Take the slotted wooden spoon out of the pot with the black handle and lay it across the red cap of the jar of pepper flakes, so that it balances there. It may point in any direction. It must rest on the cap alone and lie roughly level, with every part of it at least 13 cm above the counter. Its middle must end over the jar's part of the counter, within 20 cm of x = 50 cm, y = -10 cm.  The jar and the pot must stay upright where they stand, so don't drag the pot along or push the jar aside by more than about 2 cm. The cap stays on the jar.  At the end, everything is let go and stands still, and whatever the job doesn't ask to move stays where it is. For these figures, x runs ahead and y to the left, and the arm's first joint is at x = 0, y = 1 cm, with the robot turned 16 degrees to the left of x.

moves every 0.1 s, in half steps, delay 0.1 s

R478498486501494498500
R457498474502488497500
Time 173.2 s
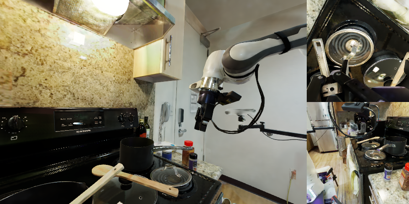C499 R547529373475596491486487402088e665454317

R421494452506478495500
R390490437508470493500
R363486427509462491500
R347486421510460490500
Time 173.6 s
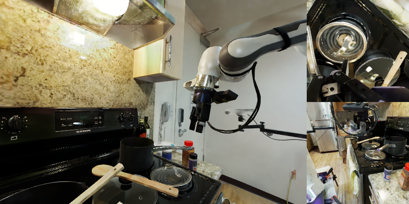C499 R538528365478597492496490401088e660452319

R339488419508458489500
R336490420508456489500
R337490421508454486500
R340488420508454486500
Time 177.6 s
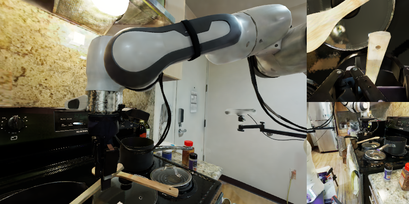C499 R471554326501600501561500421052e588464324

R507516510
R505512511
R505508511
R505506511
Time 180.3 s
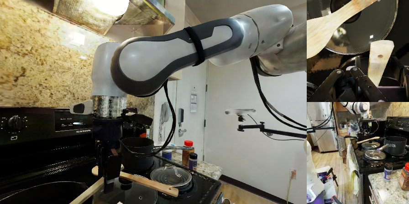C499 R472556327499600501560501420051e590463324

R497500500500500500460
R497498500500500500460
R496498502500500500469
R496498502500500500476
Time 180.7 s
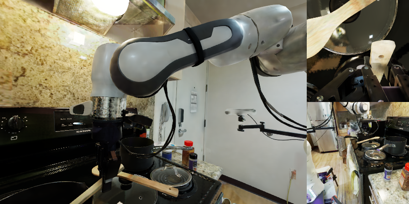C499 R472556327499600501560501420024e589463324

R497498500500500500476
R497498500500500500476
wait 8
R508482506
R515466511499500502490
R526442519492504511490
R540424524486508519490
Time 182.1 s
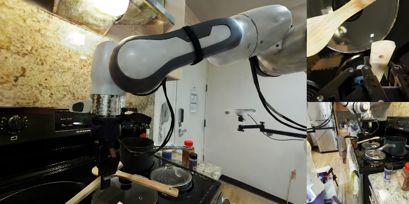C499 R471554328498600500560501420024e590462325

R557412534480512530490
R572412540479514539490
R589424548478516541490
R603438553477518542490
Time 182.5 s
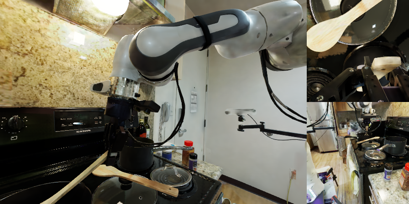C499 R472541333484598490555500416024e601457326

R614458558478518541490
R619472565481520540490
R635490579489528529490
R649500594495534516490
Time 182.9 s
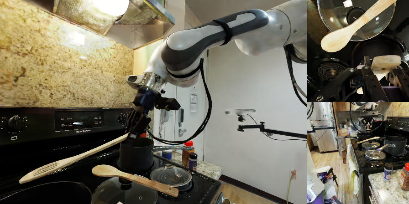C499 R483532343463591481546499411024e620450326

R656506602501540508490
R658508603501542506490
R657508604502544504490
R657510604503546502490
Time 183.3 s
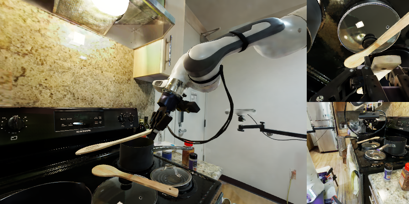C499 R501532361456589486529499404024e636448324

R655510606504548501490
R654510605504548501490
R651510605503548500490
R648512603503546500490
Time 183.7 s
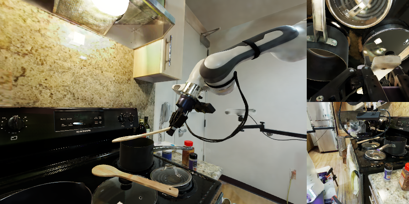C499 R520532379454589496506499400024e648449320

R645514603504546501490
R643516602506546499490
R640522603506546499490
R639526601504546498490
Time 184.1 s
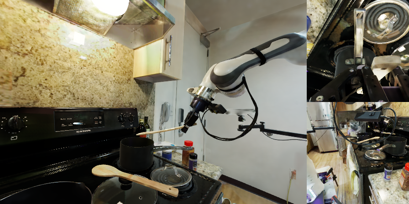C499 R540533398454589507484499401024e655451316

R629532594503544500490
R620534590503542500490
R601532572503536500490
R582530557504530498490
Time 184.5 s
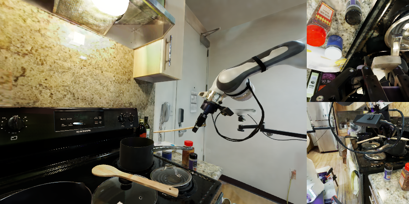C499 R560536417457589517461499408024e657451313

R562528540504522498490
R549526531502516497490
R538526523502510497490
R533522519502506497490
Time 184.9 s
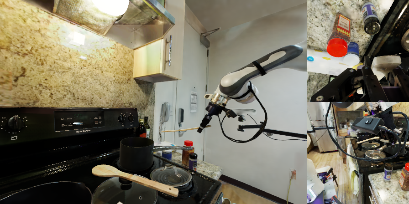C499 R568538423458588521453498411024e656451313

R527520514505504496490
R523516512505502496490
R517514507505500496490
R513512502505500496490
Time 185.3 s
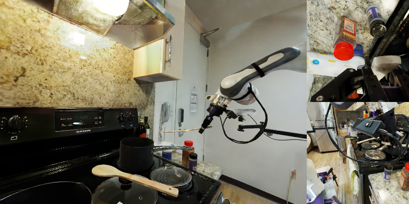C499 R570539425458588521451498413024e656451314

R512512501505498496490
R510512500505498496490
R510512500505498496490
R510512500505498496490
R510512497
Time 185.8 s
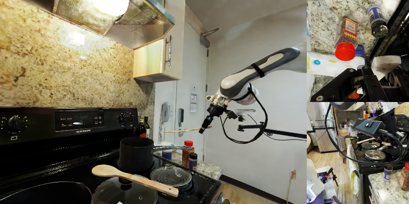C499 R570539426459588522452499413024e656451314

R508510496
R504504495
R501500496
R501496496
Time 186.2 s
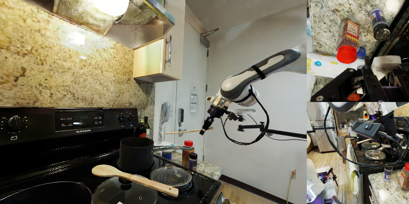C499 R571541426460589523452501412024e656451314

R500496497
R500496497
R500496497
R500496497
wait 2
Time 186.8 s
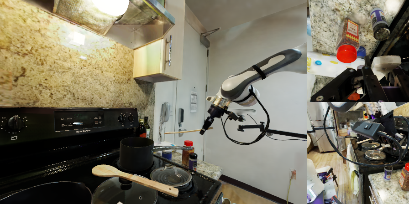C499 R571540425460588523452501412024e657451313

hold
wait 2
R520520517
R541538535
R557560551
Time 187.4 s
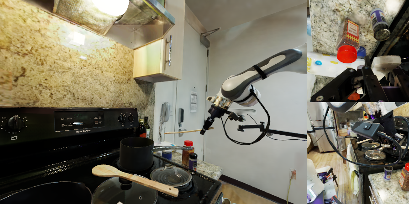C499 R573541426459588523452501412024e657451314

R558576560
R538578550
R519576539
R502564528
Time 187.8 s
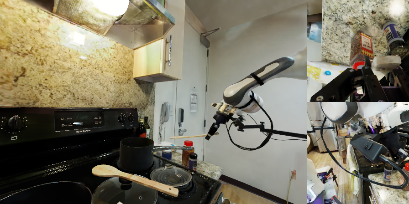C499 R583550432460589523452501412024e656451318

R495554521
R491542516
R495538511
R497536508
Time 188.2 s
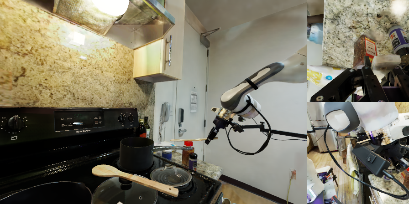C499 R583556435459588524453501412024e654450323

R498536506
R498532503
R498530503
R498526503
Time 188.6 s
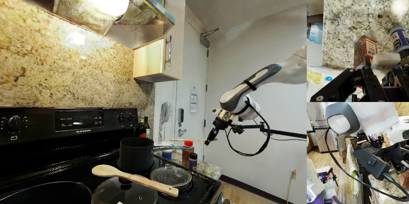C499 R583558435459588524453501412024e653450325

R498524503
R498524503
R498524503
R498522503
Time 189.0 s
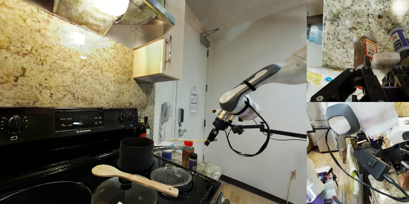C499 R583559435458588524452501412024e653450325

R499516502
R500510500
hold
hold
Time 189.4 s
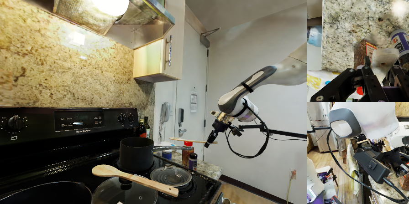C499 R583562435460589523452501412024e651449327

R498494503
R498492503
R498492503
R498492503
R498492503
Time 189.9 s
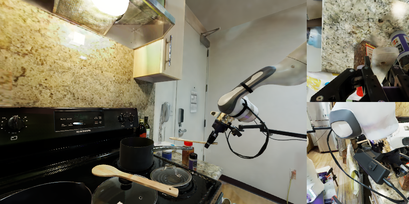C499 R583562435460589523452501412024e650449327

R498492503
R498492503
R499492502
R499494502
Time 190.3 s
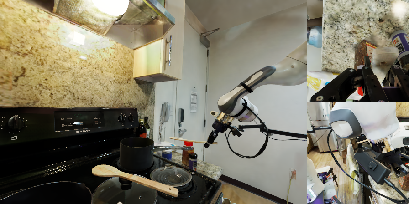C499 R583562435460589523452501412024e650449327

R498496499
hold
hold
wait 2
R500498497500500500521
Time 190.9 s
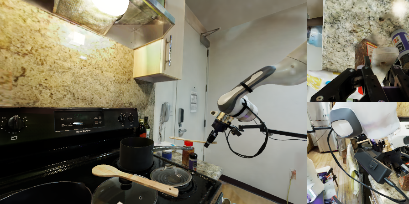C499 R583561436460589523452501412024e650449327

R500498497500500500521
R501498498500500500521
R500498497500500500513
R500498497500500500505
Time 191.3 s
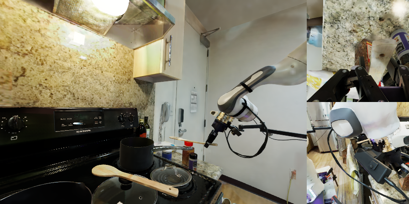C499 R583561436460589523452501412043e650449327

hold
hold
hold
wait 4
R504488498498500499522
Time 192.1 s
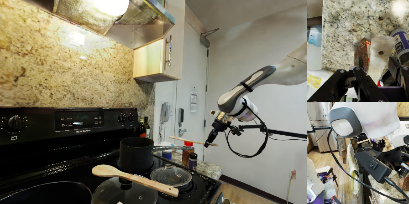C499 R583561435460589523452501412045e651449327

R507474498498500499522
R511444498498502499540
R516420499500502500532
R516402499500504500523
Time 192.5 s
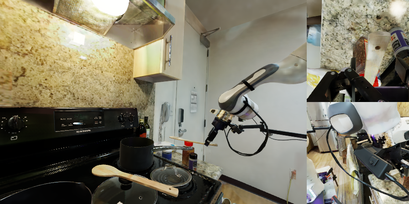C499 R582557435459589522453500412069e652450324

R518396496500504500514
R518410496501504498505
R517428497
R513454499
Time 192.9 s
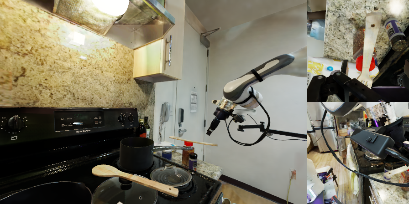C499 R584541434458588523453501412088e658451316

R510472500
R508488503
R506496505
R508500506
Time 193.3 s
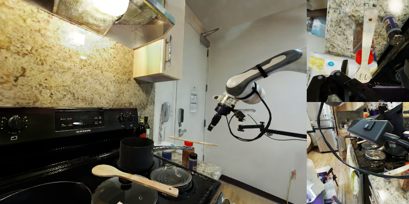C499 R584537433458588523453501412088e659452314

R508500506
R508500506
R505500506
R504502505
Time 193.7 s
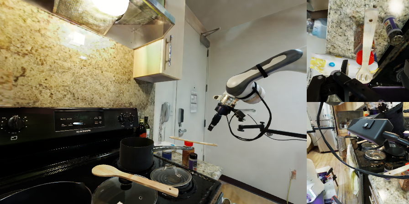C499 R585537433459588523452501412088e659452314

R501502506
R499504504
R499504504
R499504504
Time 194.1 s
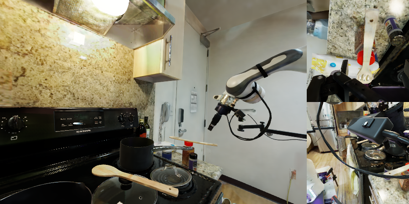C499 R585537434460589523452501412088e659452314

hold
hold
hold
hold
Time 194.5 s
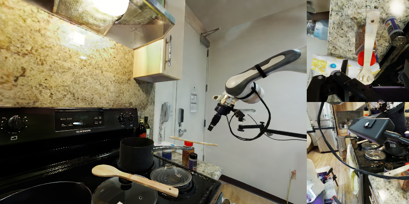C499 R585538434460589523452501412088e658452314

hold
hold
hold
hold
